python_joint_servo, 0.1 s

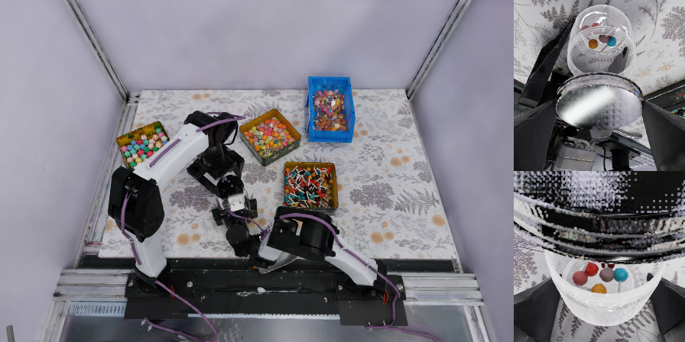R joints 74 134 55 71 58 7, 266 107 17, 96 27 -7, 27 -96 1, 84. L joints -29 106 92 -77 0 -77, 276 115 130, -1 0 -100, 75 -66 -1, 86. Camera -157 3 960, 50 2 -87, 1 -100 -2
right.servo_j([1.284, 2.347, 0.963, 1.240, 1.015, 0.115])
right.gripper.move(0.084)
left.servo_j([-0.514, 1.843, 1.612, -1.352, 0.003, -1.343])
left.gripper.move(0.086)

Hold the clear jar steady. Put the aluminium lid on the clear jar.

right.gripper.move(0.070)
left.servo_j([-0.510, 1.867, 1.646, -1.371, 0.004, -1.344])
left.gripper.move(0.074)
